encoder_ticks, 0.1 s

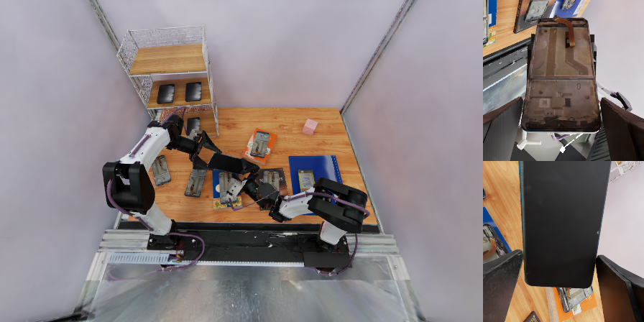R joints 64 99 29 69 20 -48, 267 38 161, 72 69 1, 45 -47 76, 76. L joints -3 97 78 -67 57 -33, 278 134 215, -1 -85 -53, 46 -48 75, 76. Camera -114 11 864, 51 2 -86, 2 -100 -1
2776,3175,2379,2830,2276,1499,76,2008,3153,2934,1289,2698,1673,76

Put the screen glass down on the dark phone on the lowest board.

2776,3175,2379,2830,2276,1499,84,2008,3153,2934,1289,2698,1673,62
